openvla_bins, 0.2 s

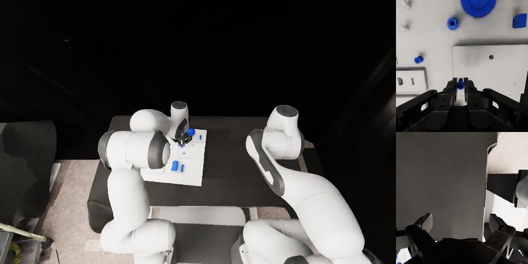R 292 124 1004, -1 60 80, -1 80 -60, 85. L -96 71 1320, -2 61 79, 99 10 -5, 11. Camera 1202, 0 -57 -82

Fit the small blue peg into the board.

128 128 128 128 128 128 255 111 137 121 124 128 129 1
